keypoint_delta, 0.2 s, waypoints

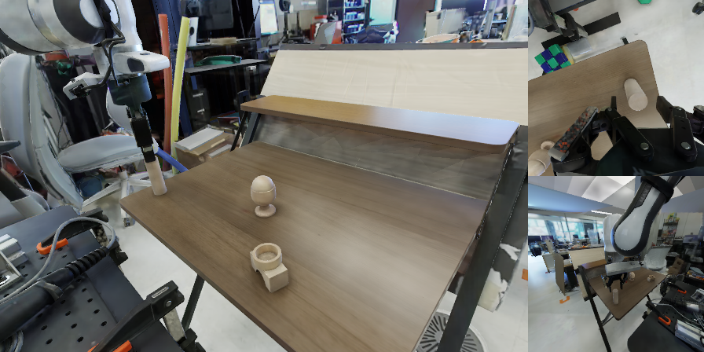R -279 224 595, -1 100 -1, -44 1 90, 61. Camera 326, -4 45 89, 100 9 0

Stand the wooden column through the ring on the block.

R501517502503501500499499508
